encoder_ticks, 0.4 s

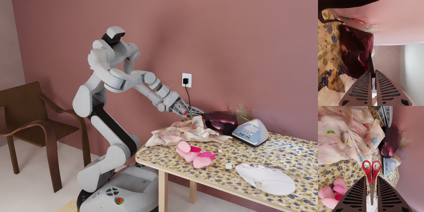R joints 31 -47 -109 -148 -28 -61 45, 481 53 227, 58 40 -71, 46 56 69, 30. L joints 84 30 -5 -88 -117 10 -35, 493 380 103, 99 -10 1, -1 0 100, 10. Base. Camera 1073 -1539 887, -41 84 -34, 90 44 0
2401,1516,812,362,1726,1348,2564,30,3001,2393,1995,1052,717,2165,1655,10,0,0,2048

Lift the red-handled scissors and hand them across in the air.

2400,1516,812,362,1724,1349,2565,24,3000,2392,1994,1057,720,2166,1654,0,0,0,2048
